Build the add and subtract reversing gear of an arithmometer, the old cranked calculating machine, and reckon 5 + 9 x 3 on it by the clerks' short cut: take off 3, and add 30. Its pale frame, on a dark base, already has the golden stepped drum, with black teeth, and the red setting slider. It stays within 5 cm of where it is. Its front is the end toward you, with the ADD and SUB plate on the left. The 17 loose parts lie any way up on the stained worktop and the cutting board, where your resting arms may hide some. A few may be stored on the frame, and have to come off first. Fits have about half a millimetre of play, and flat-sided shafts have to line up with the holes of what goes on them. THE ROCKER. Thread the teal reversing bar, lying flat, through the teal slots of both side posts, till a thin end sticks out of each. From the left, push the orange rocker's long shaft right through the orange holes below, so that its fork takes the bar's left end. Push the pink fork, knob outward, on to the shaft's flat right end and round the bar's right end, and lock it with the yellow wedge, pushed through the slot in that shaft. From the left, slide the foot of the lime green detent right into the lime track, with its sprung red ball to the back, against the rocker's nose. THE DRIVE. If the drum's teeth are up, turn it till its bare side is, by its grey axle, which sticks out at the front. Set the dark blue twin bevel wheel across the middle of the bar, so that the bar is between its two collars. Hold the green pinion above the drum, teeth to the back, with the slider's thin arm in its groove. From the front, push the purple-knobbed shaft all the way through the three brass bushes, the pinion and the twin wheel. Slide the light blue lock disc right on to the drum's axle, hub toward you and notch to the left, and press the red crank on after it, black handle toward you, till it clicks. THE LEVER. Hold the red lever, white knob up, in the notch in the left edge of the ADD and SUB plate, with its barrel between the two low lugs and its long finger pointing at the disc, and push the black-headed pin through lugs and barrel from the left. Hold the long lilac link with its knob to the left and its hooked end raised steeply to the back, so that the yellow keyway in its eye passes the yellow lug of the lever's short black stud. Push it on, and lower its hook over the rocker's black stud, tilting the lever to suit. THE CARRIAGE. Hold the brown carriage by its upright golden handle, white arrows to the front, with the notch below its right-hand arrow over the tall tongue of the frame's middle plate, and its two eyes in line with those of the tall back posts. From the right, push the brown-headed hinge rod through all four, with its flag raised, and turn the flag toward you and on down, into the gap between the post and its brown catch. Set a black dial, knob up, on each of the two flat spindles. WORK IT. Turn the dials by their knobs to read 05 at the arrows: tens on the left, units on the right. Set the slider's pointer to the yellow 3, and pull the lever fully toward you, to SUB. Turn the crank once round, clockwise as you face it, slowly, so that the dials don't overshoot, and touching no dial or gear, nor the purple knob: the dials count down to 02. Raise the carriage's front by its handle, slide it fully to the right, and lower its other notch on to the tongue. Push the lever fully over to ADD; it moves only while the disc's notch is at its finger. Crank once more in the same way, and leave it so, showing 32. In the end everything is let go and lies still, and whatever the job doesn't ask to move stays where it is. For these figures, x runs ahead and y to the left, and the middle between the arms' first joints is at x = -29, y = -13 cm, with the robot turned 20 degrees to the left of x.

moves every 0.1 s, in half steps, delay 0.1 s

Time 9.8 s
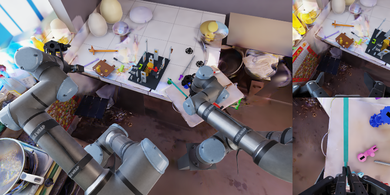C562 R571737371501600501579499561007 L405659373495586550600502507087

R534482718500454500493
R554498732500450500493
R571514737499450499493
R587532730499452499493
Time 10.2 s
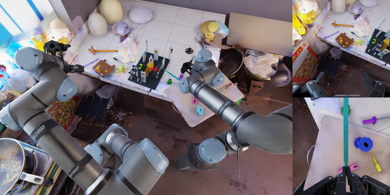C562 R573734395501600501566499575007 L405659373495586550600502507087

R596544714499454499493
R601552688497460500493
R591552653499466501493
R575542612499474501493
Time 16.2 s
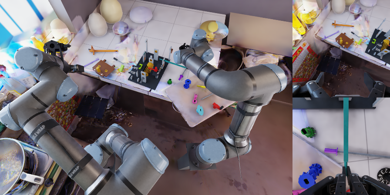C562 R575743441500600500542500591007 L405659373495586550600502507087

R456500520
R456500520
R456500520
R456500520
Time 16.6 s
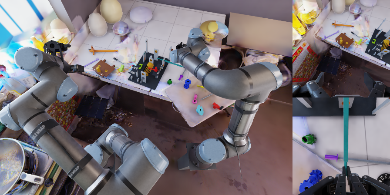C562 R570743443500600500542500591007 L405659373495586550600502507087

R456500520
R457500521
R457500521
R457500521
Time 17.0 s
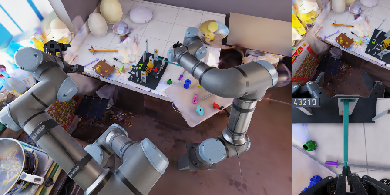C562 R564743445500600500542500591007 L405659373495586550600502507087

R459500519
R465500515
R468500515
R470500513
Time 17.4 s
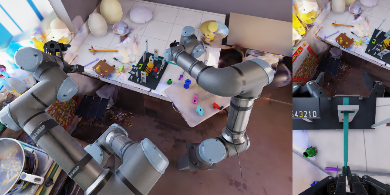C562 R560743448500600500542500591007 L405659373495586550600502507087

R472500513
R474500511
R474500511
R477500511
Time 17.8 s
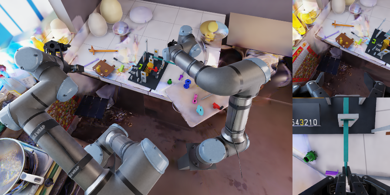C562 R556743449500600500542500591007 L405659373495586550600502507087

R478500510
R481500510
R482500508
R483500507
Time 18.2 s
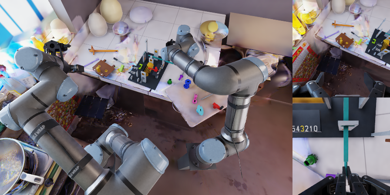C562 R553743450500600500542500591007 L405659373495586550600502507087

R485500508
R486500506
R488500505
R490500505
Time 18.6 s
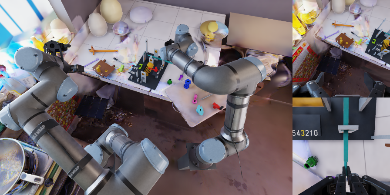C562 R552743451500600500542500591007 L405659373495586550600502507087

R490500505
R492500503
R492500503
R492500503
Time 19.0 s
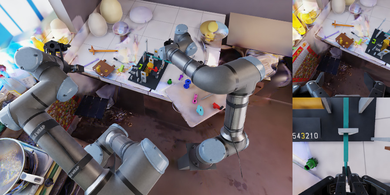C562 R550743452500600500542500591007 L405659373495586550600502507087

R493500505
R493500505
R493500505
R492500503
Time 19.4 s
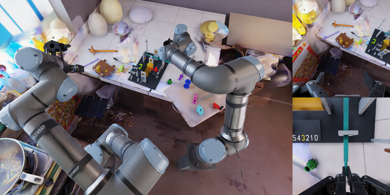C562 R549743452500600500542500591007 L405659373495586550600502507087

R492500503
R492500503
R492500503
R495502503
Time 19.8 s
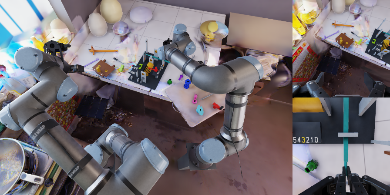C562 R548743453500600500542500591007 L405659373495586550600502507087

R496502502
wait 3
R497500500
R496500502
R490500505
R486500506
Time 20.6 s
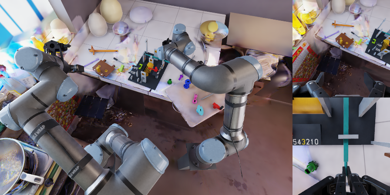C562 R547743453500600500542500591007 L405659373495586550600502507087

R482500508
R481500510
R478500510
R477498511
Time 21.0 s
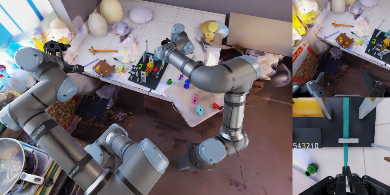C562 R546743454500600500542500591007 L405659373495586550600502507087

R475498510
R471500512
R475502510
R478500510
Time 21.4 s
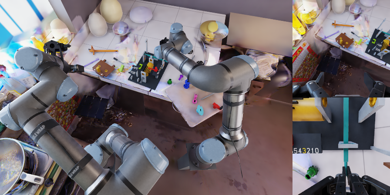C562 R543743455500600500542500591007 L405659373495586550600502507087

R479500508
R483500507
R485500505
R486500506
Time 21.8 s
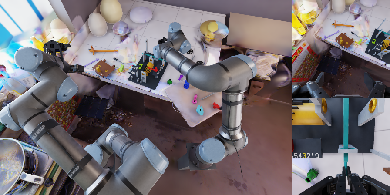C562 R541743456500600500542500591007 L405659373495586550600502507087

R488500505
R488502505
R489502503
R489502503
